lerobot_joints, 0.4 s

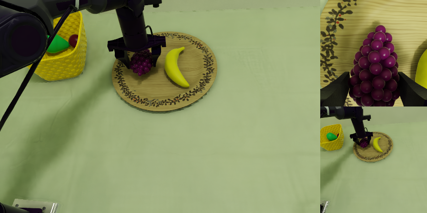R joints -27 133 -105 4 65 -34, 420 -203 44, 5 4 -100, 8 -100 -3, 65. Camera -31 -333 511, 54 12 -83, 5 -99 -11
{"j1.pos": -27.2, "j2.pos": 133.3, "j3.pos": -104.8, "j4.pos": 3.9, "j5.pos": 64.9, "j6.pos": -33.6, "grip.pos": 64}

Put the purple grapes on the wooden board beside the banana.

{"j1.pos": -27.1, "j2.pos": 134.4, "j3.pos": -104.8, "j4.pos": 3.2, "j5.pos": 64.3, "j6.pos": -33.7, "grip.pos": 83}
